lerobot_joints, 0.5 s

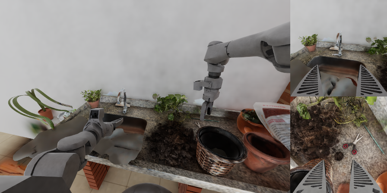R joints 25 -29 -132 -55 52 -63 67, 334 -343 182, -7 -4 -100, 66 -75 -1, 81. L joints 108 0 1 -151 0 62 0, 288 214 185, 92 -3 -40, -2 -100 1, 118. Base. Camera -237 23 608, 89 0 -46, 0 -100 1
{"right_j1.pos": 25.0, "right_j2.pos": -28.8, "right_j3.pos": -131.7, "right_j4.pos": -55.2, "right_j5.pos": 52.5, "right_j6.pos": -62.9, "right_j7.pos": 67.1, "right_grip.pos": 67, "left_j1.pos": 107.6, "left_j2.pos": -0.2, "left_j3.pos": 1.2, "left_j4.pos": -151.5, "left_j5.pos": -0.1, "left_j6.pos": 61.5, "left_j7.pos": -0.3, "left_grip.pos": 99, "forward.pos": 0.0, "left.pos": 0.0, "turn_left.pos": 0.0}

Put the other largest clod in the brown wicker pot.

{"right_j1.pos": 17.7, "right_j2.pos": -30.0, "right_j3.pos": -129.2, "right_j4.pos": -53.3, "right_j5.pos": 58.1, "right_j6.pos": -65.7, "right_j7.pos": 56.8, "right_grip.pos": 68, "left_j1.pos": 107.6, "left_j2.pos": -0.2, "left_j3.pos": 1.2, "left_j4.pos": -151.5, "left_j5.pos": -0.1, "left_j6.pos": 61.5, "left_j7.pos": -0.3, "left_grip.pos": 99, "forward.pos": -0.2, "left.pos": -0.2, "turn_left.pos": 0.0}
